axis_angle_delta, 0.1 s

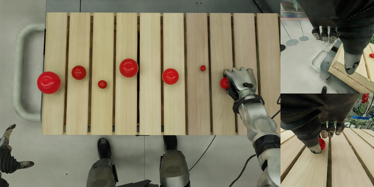R 272 -340 298, -2 1 -100, -100 5 2, 31, tips -8 -82 135, -10 -129 139, 3 -89 86, 15 -87 85, 32 -94 83. L 170 253 375, 3 -42 -90, 93 34 -13, 93, tips -9 50 135, -13 165 126, 9 88 86, 22 90 84, 38 96 78. Camera 183 -59 1105, 12 -2 -99, -14 -99 1

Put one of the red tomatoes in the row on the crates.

right position: -0.1 0.2 1.3; rotation: -0.32 -0.40 0.86 0.1; gripper: 0.0; thumb: 0.0 0.1 0.0
left position: 0.0 0.0 0.0; rotation: 0.18 -0.97 0.17 0.1
